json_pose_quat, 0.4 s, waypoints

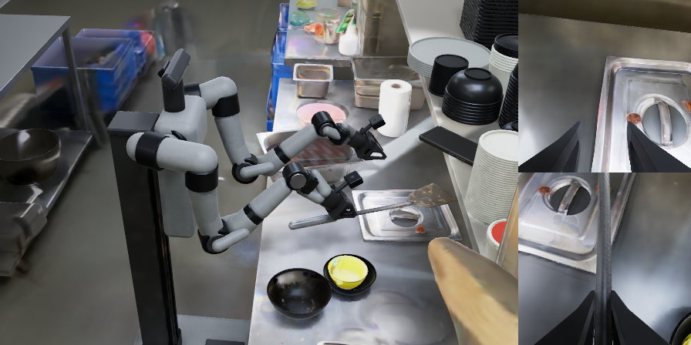R 549 -18 139, 67 32 -67, 42 -91 -1, 13. L 645 256 184, 82 19 -54, 22 -98 -1, 37. Base. Camera 429 -1488 1276, -9 82 -56, 99 11 0
{"right": {"position": [0.549, -0.018, 0.139], "rotation": [0.092, -0.894, -0.194, -0.394], "gripper": 0.013}, "left": {"position": [0.645, 0.256, 0.184], "rotation": [0.056, -0.874, -0.095, -0.474], "gripper": 0.037}, "base": [0.000, 0.000, 0.000]}

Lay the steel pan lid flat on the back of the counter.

{"right": {"position": [0.485, 0.108, 0.150], "rotation": [0.152, -0.854, -0.335, -0.368], "gripper": 0.000}, "left": {"position": [0.583, 0.378, 0.236], "rotation": [0.088, -0.849, -0.136, -0.504], "gripper": 0.038}, "base": [0.000, 0.000, 0.001]}
